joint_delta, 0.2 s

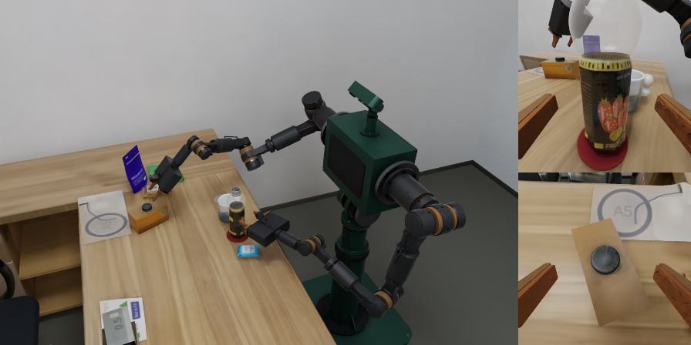R joints 156 -80 49 62 23 -76 -150, 739 -389 152, 67 0 -74, 0 -100 0, 71. L joints -95 -96 157 -99 7 20 -10, 418 -121 128, 42 -91 -5, -91 -42 1, 72. Base. Head 0 48. Camera 909 1210 1314, -31 -77 -56, -93 37 0

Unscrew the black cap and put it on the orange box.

R500500500500500500500501 L501502500491500506500500 B500500500 E500499
